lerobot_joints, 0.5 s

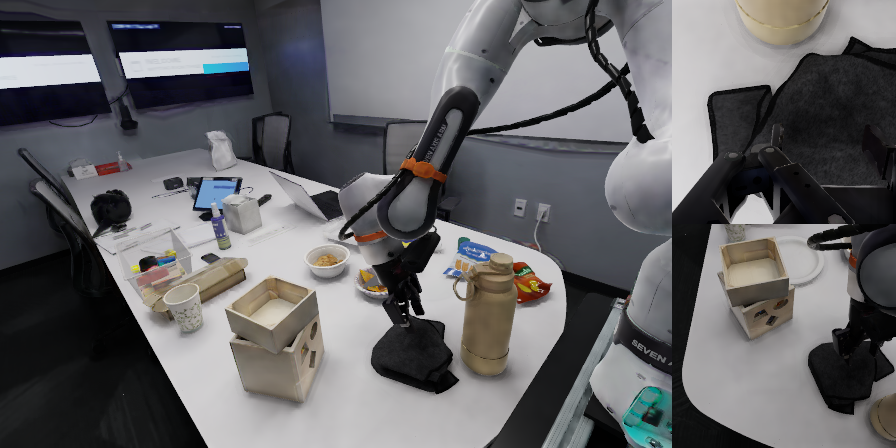R joints -38 36 41 -135 -41 132 19, 373 42 85, -37 -13 -92, -32 95 0, 61. Camera 32 516 603, 71 -57 -42, -66 -75 -10
{"j1.pos": -37.9, "j2.pos": 35.7, "j3.pos": 41.1, "j4.pos": -135.4, "j5.pos": -41.1, "j6.pos": 132.2, "j7.pos": 18.7, "grip.pos": 70}

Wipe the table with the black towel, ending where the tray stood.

{"j1.pos": -38.2, "j2.pos": 36.1, "j3.pos": 40.8, "j4.pos": -135.9, "j5.pos": -42.2, "j6.pos": 133.8, "j7.pos": 19.4, "grip.pos": 70}
